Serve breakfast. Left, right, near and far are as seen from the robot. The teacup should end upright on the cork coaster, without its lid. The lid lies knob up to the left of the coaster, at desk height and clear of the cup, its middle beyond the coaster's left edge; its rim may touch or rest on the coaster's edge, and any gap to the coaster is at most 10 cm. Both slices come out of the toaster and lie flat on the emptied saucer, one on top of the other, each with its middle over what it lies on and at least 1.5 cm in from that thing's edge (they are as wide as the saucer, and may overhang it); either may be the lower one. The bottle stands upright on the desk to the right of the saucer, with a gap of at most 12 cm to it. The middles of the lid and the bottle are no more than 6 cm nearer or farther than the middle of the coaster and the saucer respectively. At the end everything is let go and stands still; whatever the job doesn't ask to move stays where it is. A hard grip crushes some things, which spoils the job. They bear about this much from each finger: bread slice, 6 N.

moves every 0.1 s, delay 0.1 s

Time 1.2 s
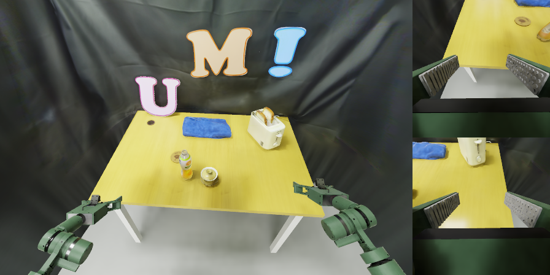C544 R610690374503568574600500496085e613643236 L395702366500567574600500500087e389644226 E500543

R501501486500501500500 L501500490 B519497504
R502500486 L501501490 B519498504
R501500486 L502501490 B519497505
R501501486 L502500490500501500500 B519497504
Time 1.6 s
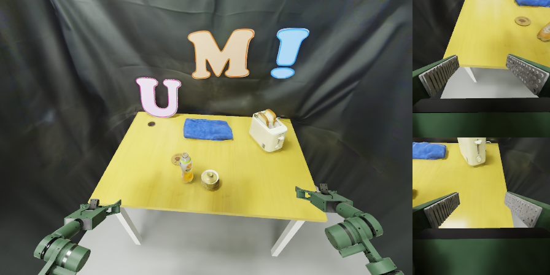C543 R610688371503568574600500496085e614641233 L395700363500567574600500500087e390641222 E500543

R501501486500501500500 L502500490 B519497504
R502501486 L501500490 B519498504
R501501486 L501500490 B520498504
R501500486 L502501490500501500500 B520498504
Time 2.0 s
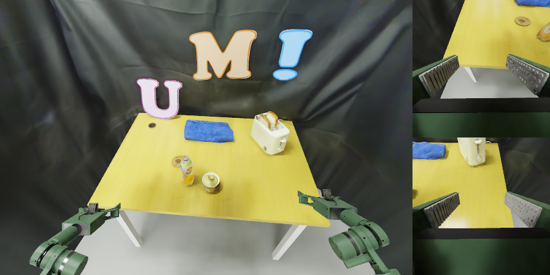C543 R609688368503567574600500496085e613641230 L393700359500567574600500501087e390641218 E500543

R501500486499501500500 L502501490 B520497504
R501501486 L501500490 B520497505
R501500486 L502500490 B519497505
R501500486 L502500490500501500500 B519498504
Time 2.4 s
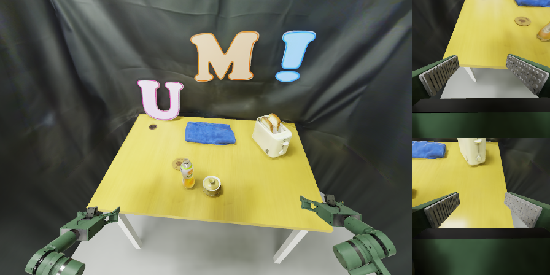C543 R610687358504568573600500495085e613639220 L395699352501567574600500499087e390639212 E500543

R501501486 L501501490 B519498504
R501501486500501500500 L501501490 B519498504
R501500486 L502500490 B519497504
R501500486 L502500491499501500500 B519497504
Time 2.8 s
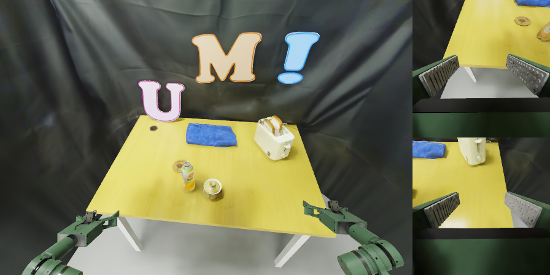C543 R609689354504568573600500494085e611639215 L394700348501567574600500499087e388638208 E500543

R501501486 L501500491 B519497504
R501501486500501501500 L501500490 B520498504
R501501486 L501501490 B520498504
R501500486 L501501490500501500500 B520498505
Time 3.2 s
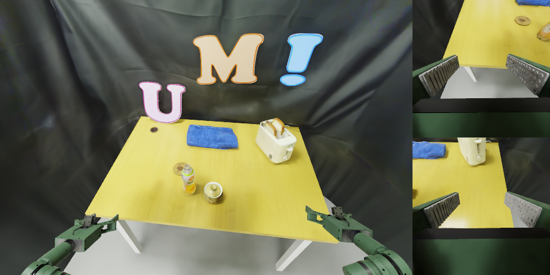C544 R615691347505568573600500493085e616639208 L400703343502568574600500498087e394640203 E500543

R501500486 L502500490 B519498504
R501501486500501500500 L502500490 B519497504
R501501485 L501500490 B519497504
R500501485 L501500490500501500500 B519497504
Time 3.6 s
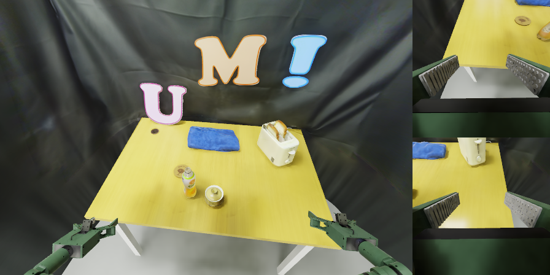C543 R613689339506568573600500491085e610634200 L397700341504568574600500495087e389636201 E500543

R500500486 L501500490 B519497504
R501500486500501500500 L501501490 B519498505
R501501486 L501501490 B519498504
R501501486 L501500490500501500500 B520498504
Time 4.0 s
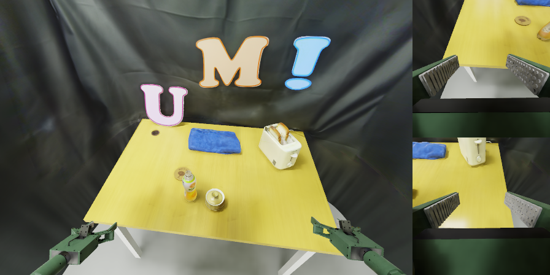C543 R614689332507568573600500490085e609632193 L398701336504568574600500495087e390634196 E500543

R501500486 L502500490 B520498504
R500500485500501500500 L501500490 B520498505
R500501485 L501500490 B519498505
R501501486 L501501490 B519498504
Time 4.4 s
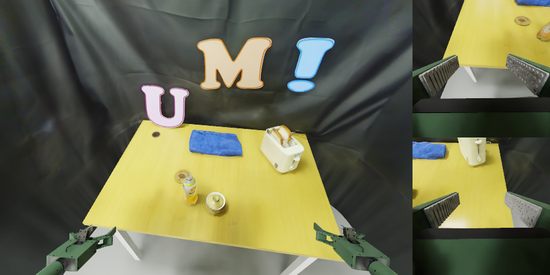C543 R612692332507567574600500490085e606632192 L396704335504567574600500494087e388635195 E500543

R501500486499501500500 L501501490500501500500 B519498504
R501500486 L501500490 B519498504
R500501486 L501500490 B520498504
R500501486 L501500490 B519498504
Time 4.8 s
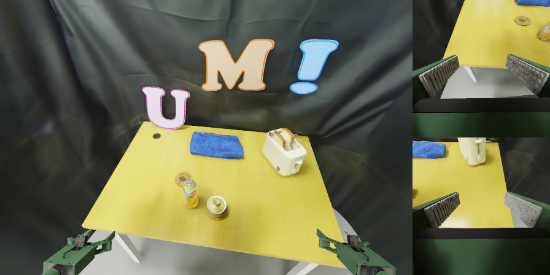C543 R616690324507568573600500491085e610625185 L400702326504567574600500495087e394630186 E500543

R501501485500501501500 L501500490500501500500 B519498504
R501500485 L501501490 B519498504
R501500486 L501501490 B519498505
R500501486 L501500490 B520498504
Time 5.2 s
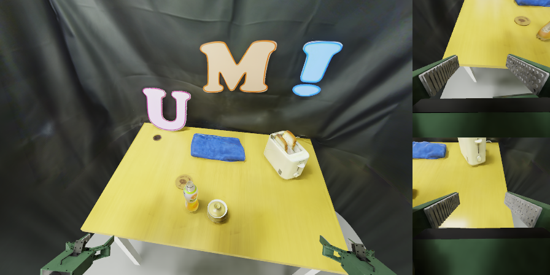C543 R615690317508568573599500489085e605621179 L400702325506567574600500492087e391628186 E500543

R500501486500501500500 L501500490500501500500 B520498504
R501501485 L501500490 B520498504
R501500485 L500500490 B519498504
R500500486500501500500 L500501490 B519498505
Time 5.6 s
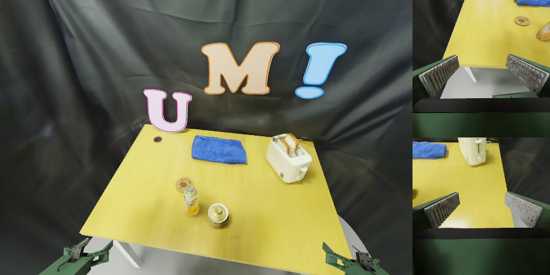C544 R616690310508568573599500489085e603615172 L400702318506567574600500492087e392625179 E500543

R500501486 L501501489500501500500 B519498505
R501501485 L501500489 B519498504
R501501485499501500500 L500500490 B519499504
R500500486 L500500490 B520499504
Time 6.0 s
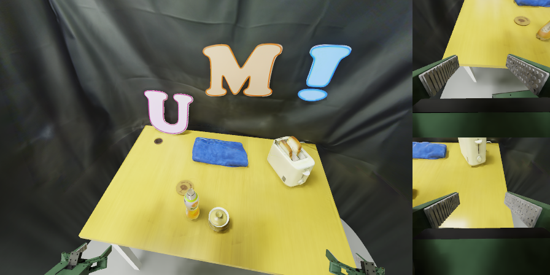C543 R615689306510567573599500487085e598609170 L400700317507567574600500490087e391621180 E500543

R500500486 L501500490500501500500 B520499504
R501501485 L501501490 B520499504
R500501485500501500500 L500501490 B520499504
R500500486 L500500490 B519499504
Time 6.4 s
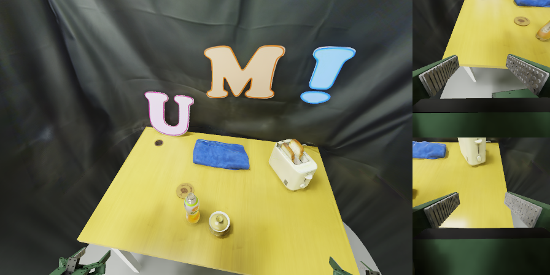C542 R616686303509568573599500488085e599601169 L401698312507567574600500491087e394615176 E500543

R500501486 L501500490 B519499504
R501501486 L501500490500501500500 B519499504
R501501485500501500500 L500500490 B519499504
R500500485 L500501490 B520500504
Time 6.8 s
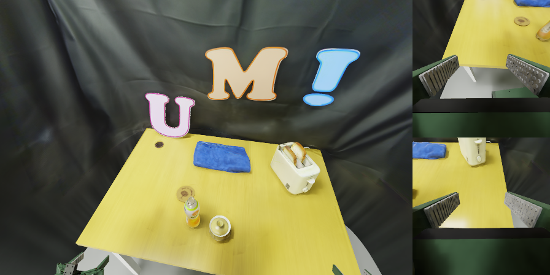C544 R618691291510567573599500486085e595600160 L403703304508567574599500490087e395617168 E500543

R500501485 L500501490 B520500504
R500501486499501500500 L500500490499501500500 B520500505
R500501491 L500500494 B515500504
R500500497 B510500502
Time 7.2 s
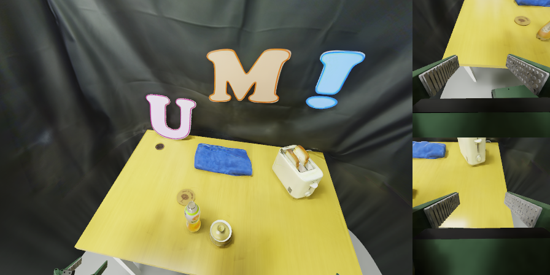C543 R616689287512568573599500484085e588593160 L401701303509568573599500488087e392612169 E500543

hold
hold
hold
hold
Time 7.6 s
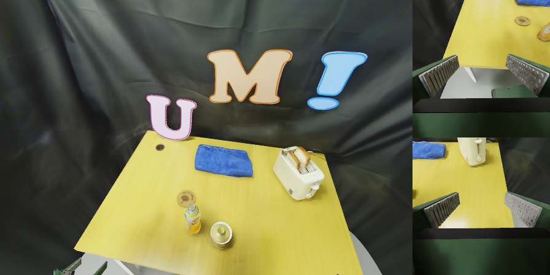C543 R614689289511568572599500484085e588593162 L399701304509568573599500489087e390612171 E500543

hold
R491499506501493500500
R483499511501486501500
R474499516501479500500
R467499521501473500500
R464499523501470500500e611508535
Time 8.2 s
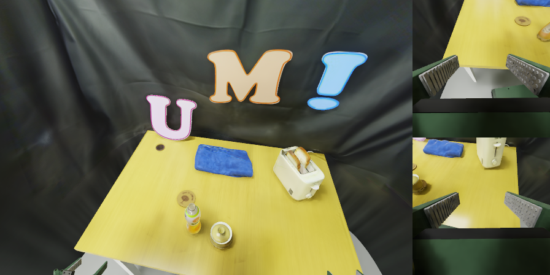C543 R605689294493567574600501509085e610594165 L399701304509568573599500488087e390612171 E500543

R463498524502470500500e609505553
R459498525502470500500
R456498526502470499500
R449497528502472499500
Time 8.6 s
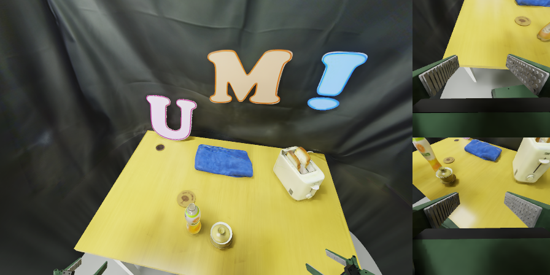C543 R587688305461565565586502551085e651598188 L399701304509568573599500488087e390612171 E500543

R443497529502475500500
R441496528501483500500
R440496527501490499500
R435494525501494500500e476541551
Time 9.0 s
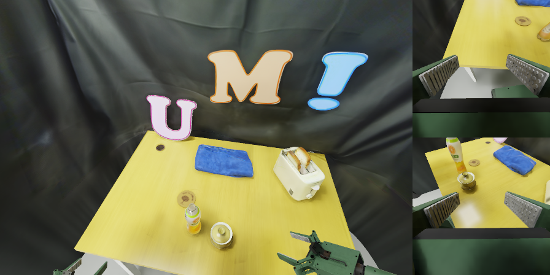C543 R565688314444565551568501573085e667603222 L399701304509568573599499488087e390611170 E500543

R433494524501497500500
R431494522501497501500
R432494522501497501500
R433494523500497501500
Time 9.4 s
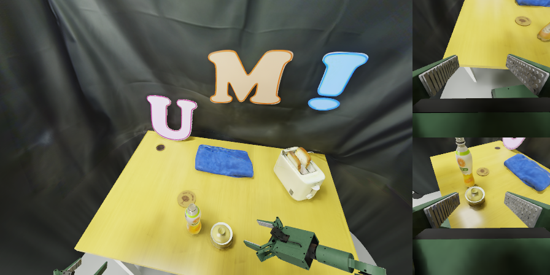C543 R537687324441565548563500578085e653621242 L399701304509568573599499488087e390612170 E500543

R433494522500497501500e451520549
R436494522
R439495521501498500500
R452496515
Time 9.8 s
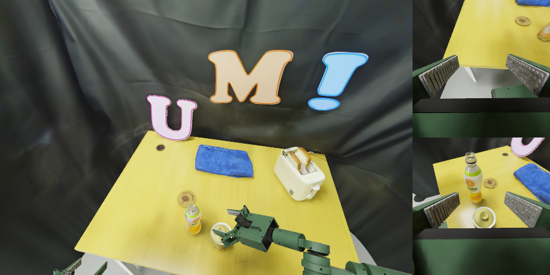C543 R507685334439565546560500580085e630631262 L399701304509568573599499489087e390612170 E500543

R466497511500498501500
R483498505e489498513
R496499502
hold
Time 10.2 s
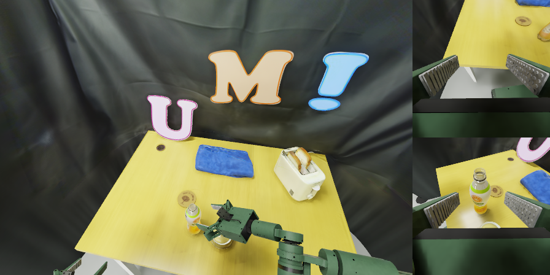C543 R495684338437564545558500581085e619632270 L399701304509568573599499489087e390612170 E500543

hold
hold
R492511503
R484521507
R479525511
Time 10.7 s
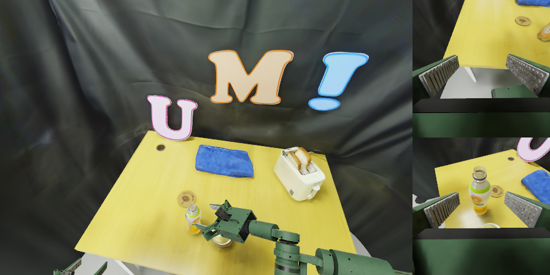C543 R493688339437564545558500581085e617632271 L399701304509568573599499489087e390612170 E500543

R476526515
R479521515
R482517513
R490509507500500500472
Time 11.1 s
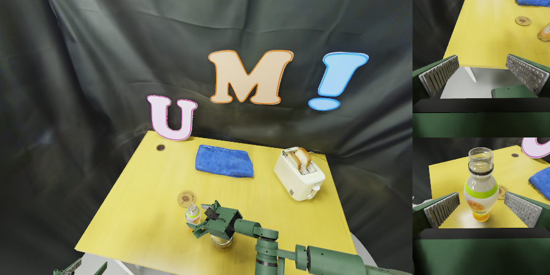C543 R484698345437564545558500581085e607633273 L399701304509568573599499489087e390612170 E500543

R497502501500500500472
R500500500500500500479
R500500500500500500492
R500500500500500500492
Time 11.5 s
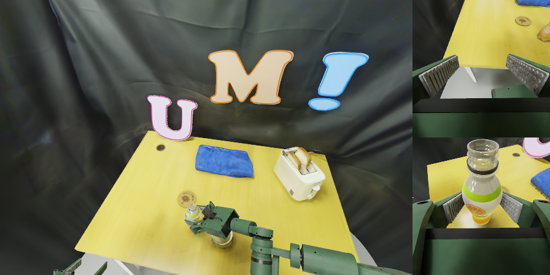C543 R482699346437564545558500581066e604633274 L399701304509568573599499489087e390612170 E500543

R500500500500500500492
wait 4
R500486500
R501472501
R519476519500504500490
R536487535500509500490
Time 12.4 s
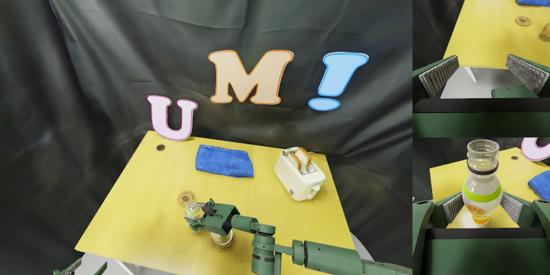C543 R482693346438564545558500581066e605632275 L399701304509568573599499489087e390612170 E500543

R547495538501511500490
R553500536501511500490
R560502523500511500490
R564501510500512500490
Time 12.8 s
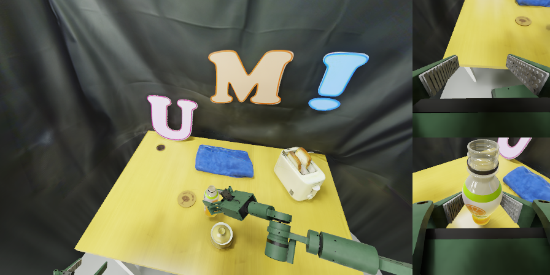C543 R501690361445564554570500572066e614630275 L399701304509568573599499489087e390612170 E500543

R563501493500511500490
R561501481499510500490
R555502467499510500490e528506445
R548501456500509500490e524505436
